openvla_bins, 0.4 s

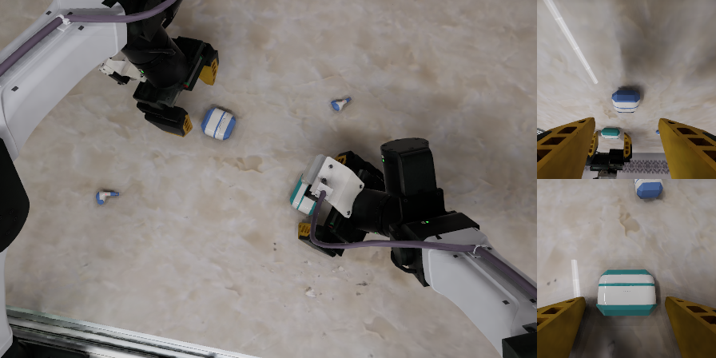R 76 31 770, -61 -12 78, 44 -87 21, 87. L -104 -111 748, 30 36 88, 38 -89 23, 67. Camera 769, 0 -23 -97

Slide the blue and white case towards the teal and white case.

133 126 108 127 128 128 242 133 134 139 129 129 126 188
